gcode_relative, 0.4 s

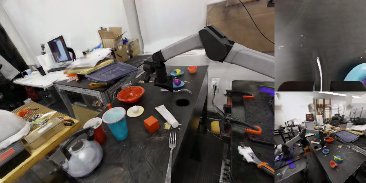R 496 -125 17, 11 -34 -93, 1 -94 35, 1. Camera 229 544 439, 55 -69 -47, -83 -51 -22

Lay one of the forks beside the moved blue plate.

G91 G1 X-0.1 Y-1.3 Z-0.4 A-0.2 B-0.1 C-0.3 S23.6
